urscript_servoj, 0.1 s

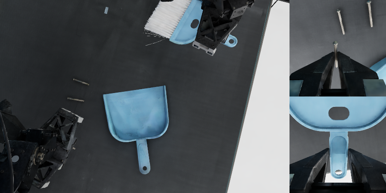R joints 40 -7 40 6 53 139, -194 -253 93, -9 2 -100, -24 -97 0, 24. L joints 9 14 18 -1 56 -69, 59 79 64, 0 -3 -100, -20 -98 3, 2. Camera -109 8 693, 5 -13 -99, -96 -27 -1
servoj([0.6916, -0.1295, 0.7035, 0.0988, 0.9185, 2.4345]) # right
rq_move(165) # right
servoj([0.1620, 0.2526, 0.3128, -0.0135, 0.9720, -1.2031]) # left
rq_move(247) # left

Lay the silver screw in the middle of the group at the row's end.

rq_move(255) # right
servoj([0.2397, 0.2084, 0.4384, -0.0015, 0.9228, -1.3235]) # left
rq_move(255) # left
